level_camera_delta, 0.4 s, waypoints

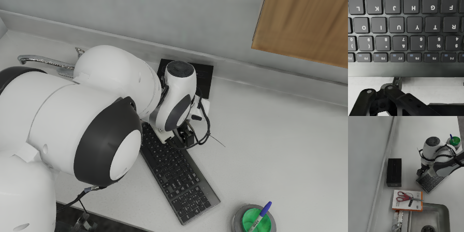R 16 910 501, 0 100 -1, -50 1 86, 82. Camera 911, 0 84 54, 100 0 0

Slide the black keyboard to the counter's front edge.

R458494483501483499499
